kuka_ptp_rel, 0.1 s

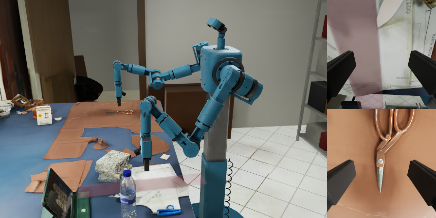R joints 162 -81 65 37 27 -106 3, 620 -505 83, 0 0 -100, -8 100 0, 71. L joints -118 -86 107 -109 -12 134 -23, 466 437 81, 2 4 -100, 2 -100 -4, 72. Camera 525 1776 858, -10 -93 -34, -99 11 0

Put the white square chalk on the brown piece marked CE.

R: PTP_REL {A1 -0.04, A2 0.01, A3 0.00, A4 0.08, A5 -0.01, A6 0.08, A7 0.01}
R: GRIP(71.7)
